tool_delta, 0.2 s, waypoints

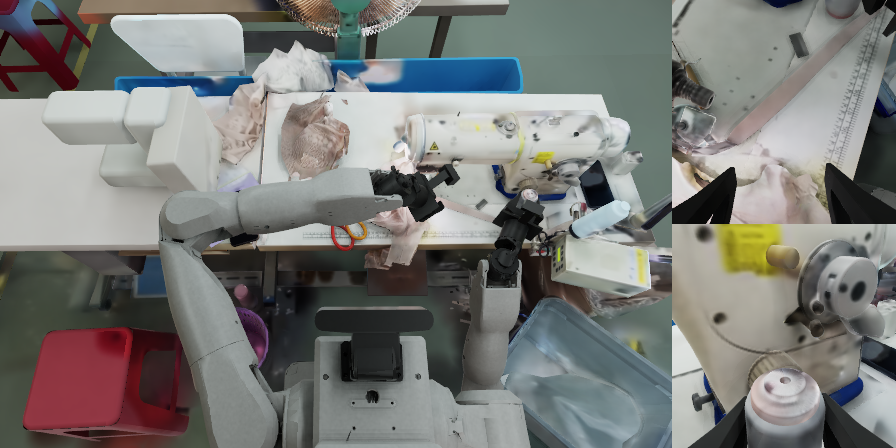R 478 905 490, 49 3 87, 87 0 -49, 42. L 233 893 479, 60 76 27, 38 3 -93, 55. Camera 1002, -1 91 42, 100 1 0

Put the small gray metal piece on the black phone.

R517498479510502500485 L510515531506503495492
